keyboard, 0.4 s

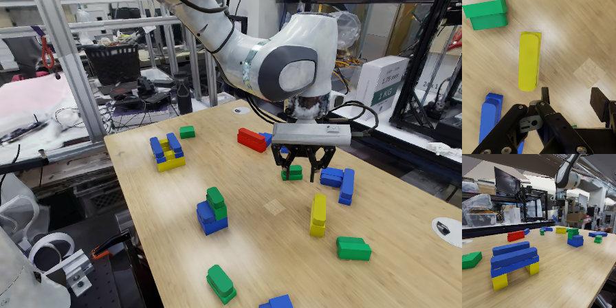R 152 377 455, 4 100 -2, -97 4 24, 51. Camera 508, -3 56 83, 100 5 0

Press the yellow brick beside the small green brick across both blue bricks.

> d21 r1 s16 e1
